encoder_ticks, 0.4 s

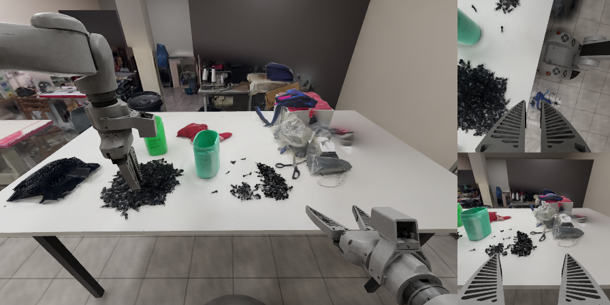R joints -142 5 8 -166 4 -25 8, 229 -255 213, 93 1 -36, 1 -100 -1, 119. L joints -57 69 124 -122 -23 62 -77, 306 303 254, 0 0 -100, -97 -23 0, 29. Base. Camera -105 27 628, 83 0 -55, -1 -100 -1
432,2103,2143,160,2098,1764,2136,119,1395,2827,3459,654,1788,2755,1170,29,0,0,2048

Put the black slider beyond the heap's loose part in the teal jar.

432,2103,2143,160,2098,1764,2136,119,1395,2827,3459,655,1788,2755,1170,30,19,-6,2044
